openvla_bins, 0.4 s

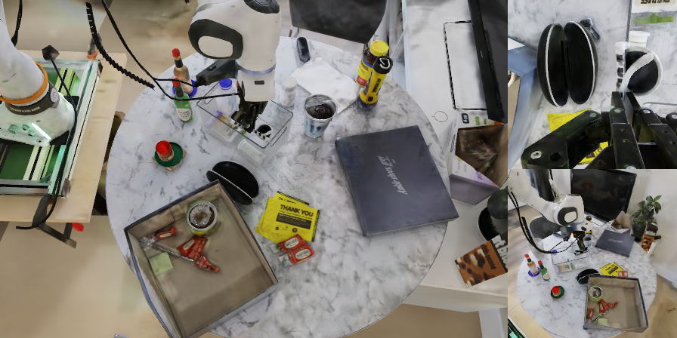R -12 -112 931, -8 57 82, 61 -62 49, 9. Camera 974, 0 -45 -89

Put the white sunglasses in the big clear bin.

143 100 142 136 138 131 0
